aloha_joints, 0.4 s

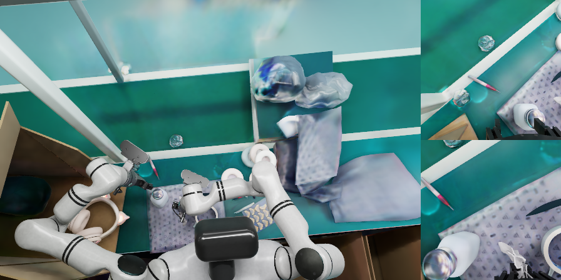R joints 88 119 -135 -77 -113 -79 302, 199 123 87, 1 19 -98, -43 -88 -18, 16. L joints -38 -58 104 110 93 93 -191, 305 251 202, 13 -11 -98, -64 -77 0, 60. Camera 59 18 1272, 33 -2 -94, -9 -100 -1
[-0.656, -1.013, 1.812, 1.924, 1.629, 1.622, -3.341, 0.94, 1.541, 2.084, -2.355, -1.346, -1.978, -1.372, 5.270, 0.24]

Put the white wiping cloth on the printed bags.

[-0.656, -1.013, 1.812, 1.924, 1.629, 1.622, -3.341, 0.94, 1.572, 2.137, -2.442, -1.283, -1.977, -1.259, 5.216, 0.00]
